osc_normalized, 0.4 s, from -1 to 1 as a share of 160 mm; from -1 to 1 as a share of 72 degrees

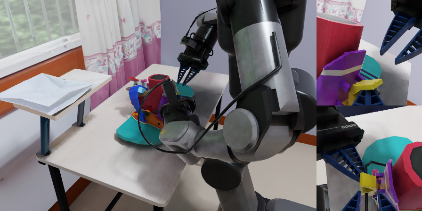R 214 -28 195, 19 74 -64, 97 -25 0, 18. L 215 20 152, 40 -92 -1, -85 -38 37, 0. Camera -64 816 601, 35 -79 -50, -91 -41 0

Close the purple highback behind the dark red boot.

[0.000, 0.000, 0.000, 0.000, 0.000, 0.000, 0.67, 0.039, -0.011, 0.006, 0.000, 0.000, 0.000, 0.99]
